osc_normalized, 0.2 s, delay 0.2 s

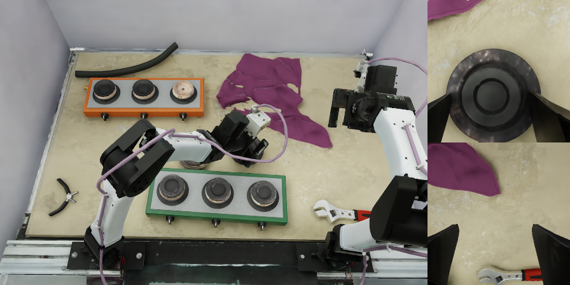R 337 -355 163, 54 -8 -84, -15 -99 0, 87. L 339 -82 26, 49 -59 -65, -77 -64 0, 87. Camera -175 32 962, 49 -1 -87, 1 -100 1

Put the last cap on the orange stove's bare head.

[0.000, 0.000, 0.000, 0.000, 0.000, 0.000, -0.99, 0.002, -0.003, 0.002, 0.000, 0.000, 0.000, -1.00]
